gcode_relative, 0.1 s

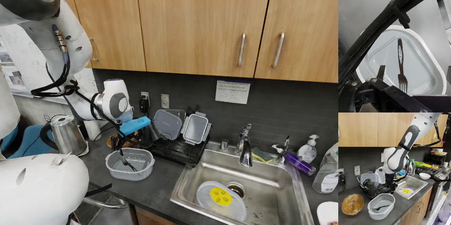R 426 99 302, -3 -6 -100, -90 43 0, 88. Camera -53 -329 820, 81 36 -47, 38 -92 -5

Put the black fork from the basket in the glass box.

G91 G1 X0.0 Y0.0 Z0.0 A0.0 B0.0 C0.0 S88.8
